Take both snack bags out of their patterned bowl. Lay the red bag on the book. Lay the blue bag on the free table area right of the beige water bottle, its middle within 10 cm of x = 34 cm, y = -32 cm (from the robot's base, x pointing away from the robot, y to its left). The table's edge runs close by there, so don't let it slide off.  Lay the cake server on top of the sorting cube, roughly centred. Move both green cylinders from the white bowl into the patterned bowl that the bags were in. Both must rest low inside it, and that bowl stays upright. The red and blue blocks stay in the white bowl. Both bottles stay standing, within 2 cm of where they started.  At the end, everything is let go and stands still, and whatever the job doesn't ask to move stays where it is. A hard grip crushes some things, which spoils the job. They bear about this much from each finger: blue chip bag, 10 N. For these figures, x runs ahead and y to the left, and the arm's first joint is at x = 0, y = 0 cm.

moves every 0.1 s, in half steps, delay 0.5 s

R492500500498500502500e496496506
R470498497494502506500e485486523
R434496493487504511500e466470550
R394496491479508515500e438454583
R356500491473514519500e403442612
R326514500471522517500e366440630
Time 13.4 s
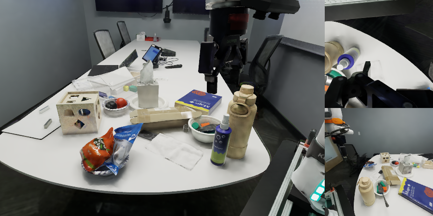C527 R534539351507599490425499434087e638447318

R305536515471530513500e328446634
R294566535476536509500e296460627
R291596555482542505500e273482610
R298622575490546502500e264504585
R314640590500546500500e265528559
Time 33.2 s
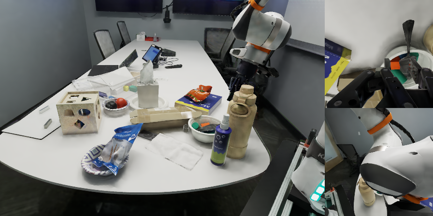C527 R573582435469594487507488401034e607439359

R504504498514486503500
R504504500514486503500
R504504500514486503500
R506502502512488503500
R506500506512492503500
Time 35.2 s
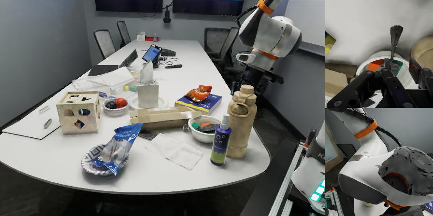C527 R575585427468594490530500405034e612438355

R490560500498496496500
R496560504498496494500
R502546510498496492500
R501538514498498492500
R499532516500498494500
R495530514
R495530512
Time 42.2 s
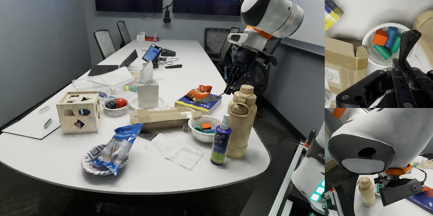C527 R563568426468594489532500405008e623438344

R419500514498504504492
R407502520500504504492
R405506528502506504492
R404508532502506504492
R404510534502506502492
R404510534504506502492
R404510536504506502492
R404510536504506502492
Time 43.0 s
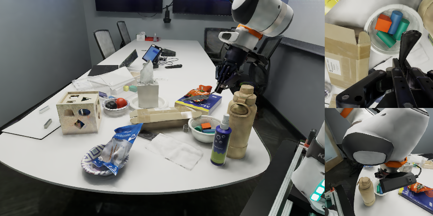C527 R552567426465593487531498405008e619438347

R404512536504506502492
R404512536504506502492
R404512536504506502492
R404512536506506504492
R404512538504506504492
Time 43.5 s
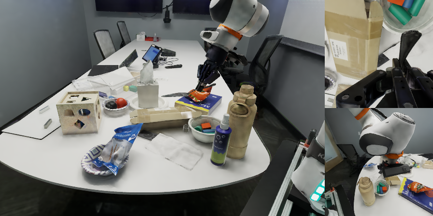C527 R533566428461591486528498404008e608438354

R406512538504506504492
R406512538504506504492
R406512536504506504492
R404512536504506504492
R404512534502506504492
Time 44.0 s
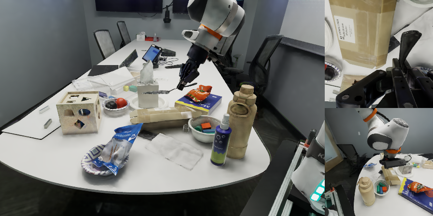C527 R515566431457589486526498403008e595440359

R402512534502506504492
R402512534502506504492
R402512534500506504492
R402512534500508504492
R402512536500508504492
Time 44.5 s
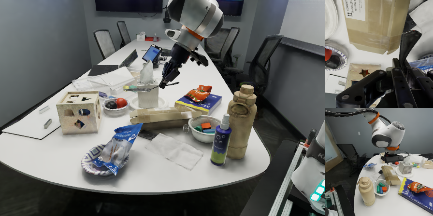C527 R497566434454588488523499403008e583443362

R402512536500508504492
R402514534498506504492
R400514532498506506492
R401516530498506506492
R401518528500508506492
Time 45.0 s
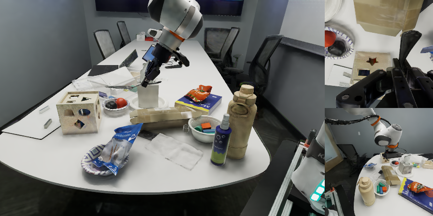C527 R478566437451586489521500402008e571449364

R401522524500506504492
R401524522
R399526517
R399528515
R401530512
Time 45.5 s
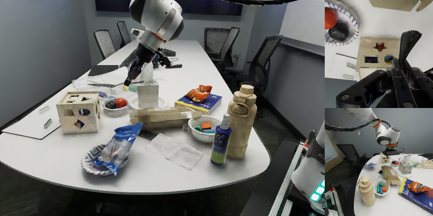C527 R460567439448585489519499402008e561456367

R403532512
R433528517
R441532519
R451534522
R453534520
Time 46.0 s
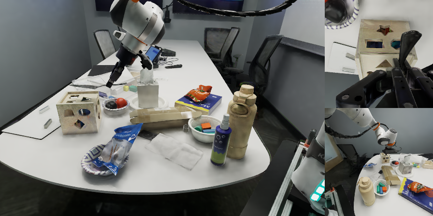C527 R442569438446583489518499402008e552465368

R467528521
R475532521
R483534521
R489534524
R491532524
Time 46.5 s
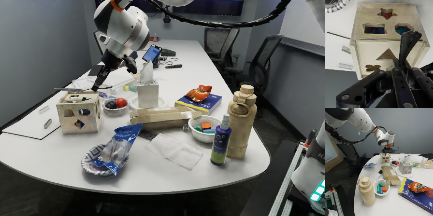C527 R428572436446583489517499402008e545474369

R493530524
R495528524
R495526524
R495526524
R497520526
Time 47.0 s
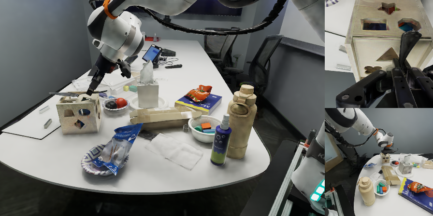C527 R423577435446583489518499402008e541480370

R501516526
R503512528
R505512526
R505512526
R507512526
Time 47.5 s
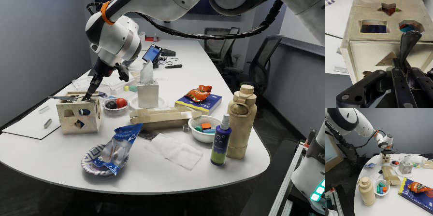C527 R421580435447584489518498402008e540483370

R507512526
R505510522
R501506512
R498502504
hold
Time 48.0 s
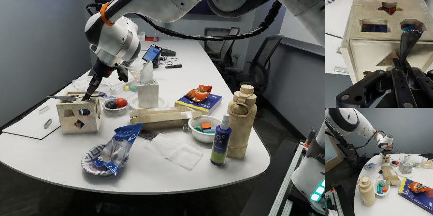C527 R421581435446584489518498402008e539484371

hold
hold
R500502496
R500502496
hold
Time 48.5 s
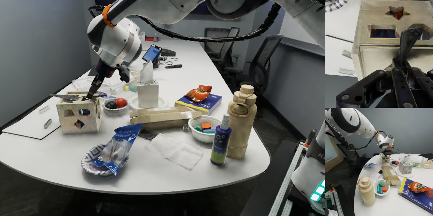C527 R421582438446584490516499401008e540485373

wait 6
R504502500
R504502500
R504502500500500500518
R504502500500500500518
R504502500500500500518
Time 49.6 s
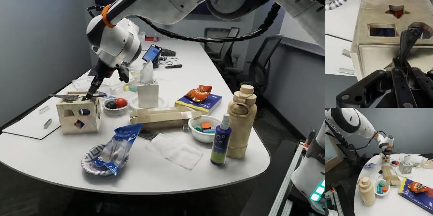C527 R421582438446584491516500401008e539485372

R504502498498500500508
R504502498
R504500498
R504500498
R504500498
R504500498
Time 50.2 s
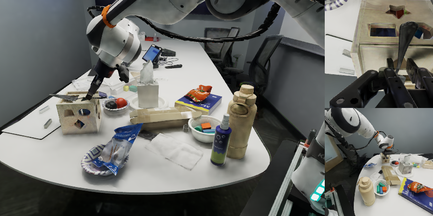C527 R421582438446584491516500401026e539485372

R504500498
hold
R504500498
R504500498
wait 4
R502474498
R502448498
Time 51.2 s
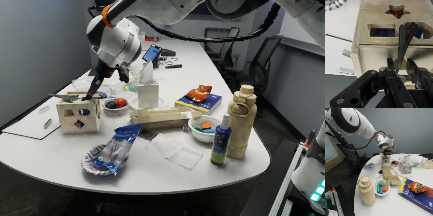C527 R421582438446583491516499401026e539485372

R512424493498502498500
R523402489496504498500
R543408474486512495500
R564422463476520493500
R580446454470526491500
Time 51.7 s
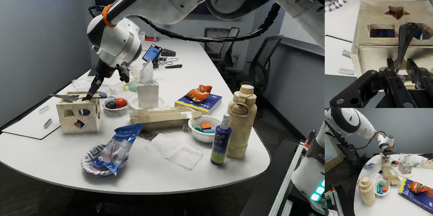C527 R422582438446584490516499401026e540484372

R588462450468528491500
R591470446466528492500
R589470444466528492500
R587468446466528494500
R587464446466528494500
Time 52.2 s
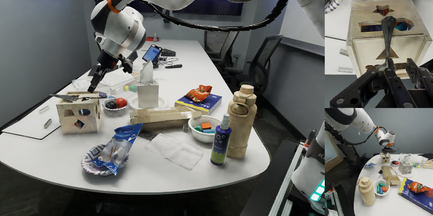C527 R427572435448584485511489401026e544476370

R584464448466530496500
R584462448466530496500
R582464450466530496500
R582464452466528494500
R580464454466528494500
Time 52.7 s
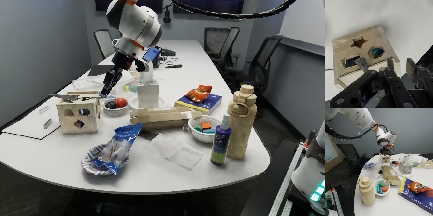C527 R444573426451583475494468405026e552465368

R580464456466530494500
R578464458466530496500
R578466458466530496500
R576476455464532496500
R574484455464532494500
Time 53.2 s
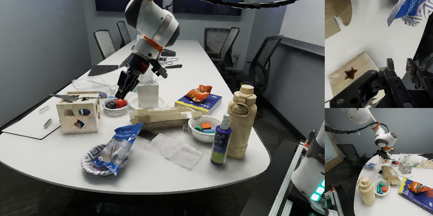C527 R460572416451580465477449417026e561456366

R562496459466532494500
R548502466470528495500
R533502473474526497500
R517494489484518497500
R506494496488516499500
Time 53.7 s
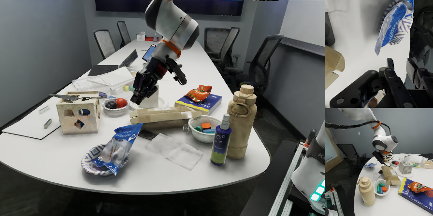C527 R476572406448573456461434436026e569450364

R500492500490514500500
R498492502490514500500
R498494504492512500500
R496494508492510500500
R494496510494510500500
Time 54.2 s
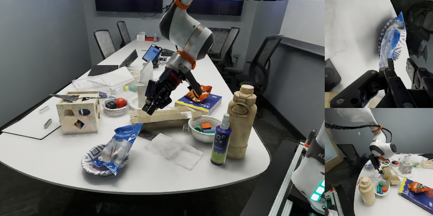C527 R486577398445567450450426455026e573448364

R493498512494510500500
R493500512494510500500
R491498514496508500500
R487496517498506500500
R485492519
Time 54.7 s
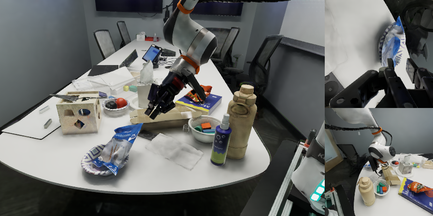C527 R489579395443565449447424463026e573448364

R483490521
R483490521
R483490521
R483490519
R485494515
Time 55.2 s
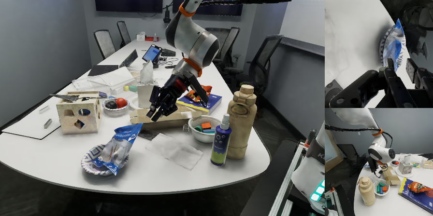C527 R490581393442563448446423467026e573448365

R490498510
R494502504
R498506500
R500506500
R502506500
hold
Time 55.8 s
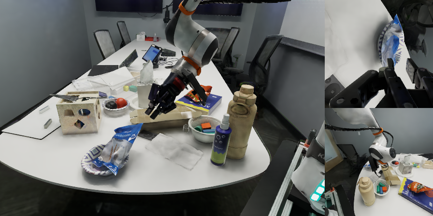C527 R489579396441563449446423468026e573448365

hold
hold
hold
R490512494
R481524485
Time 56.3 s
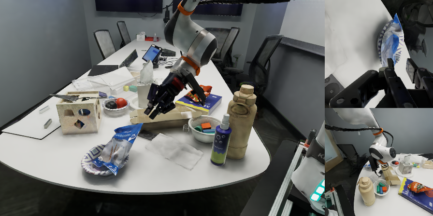C527 R488579396441563449445423468026e573448365

R473534477
R471540475
R473538477
R481530485
R482524489
R484518491
R486516489
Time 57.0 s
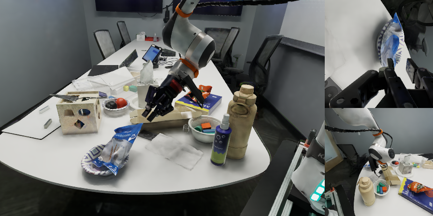C527 R486581394441562449445422469026e571449366

R487516487
R487518487
R487518487
R488516489504496500500
R492514494504496500500
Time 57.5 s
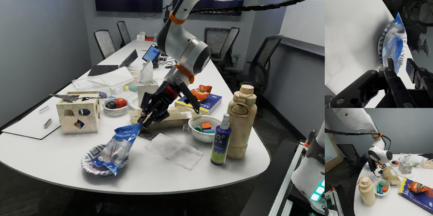C527 R482586391441562449445422470026e567452366

R496510496
R498506498
R498504498
R498504496
R498504498
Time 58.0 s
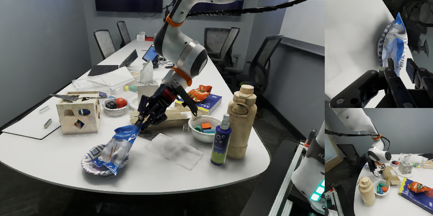C527 R480588389441562449445422470026e565453366

hold
hold
hold
hold
hold
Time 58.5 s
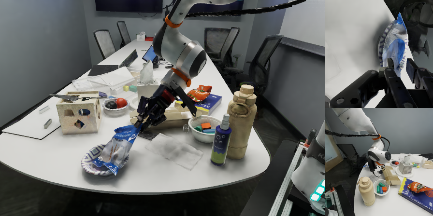C527 R480589389441563449445423469026e564453366

hold
hold
hold
hold
R500498498500500500481
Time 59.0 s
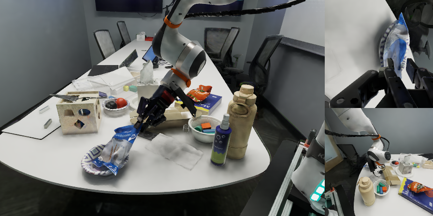C527 R480589389442563449445423467026e564454366

R500498498500500500481
R500498498500500500484
R500498500500500500494
hold
hold
R502474500
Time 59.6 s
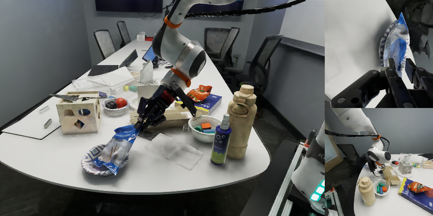C527 R480589389442563449445423467018e564454366

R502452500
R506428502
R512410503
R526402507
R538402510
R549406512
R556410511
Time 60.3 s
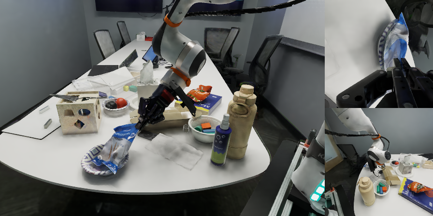C527 R479587390441563449446423467007e565453365

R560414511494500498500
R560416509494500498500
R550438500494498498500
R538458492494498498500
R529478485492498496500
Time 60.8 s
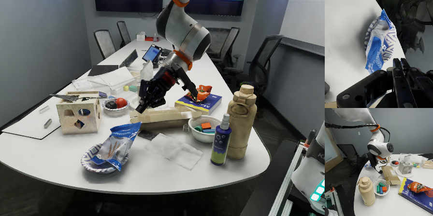C527 R480573395440564451446423466006e574447362

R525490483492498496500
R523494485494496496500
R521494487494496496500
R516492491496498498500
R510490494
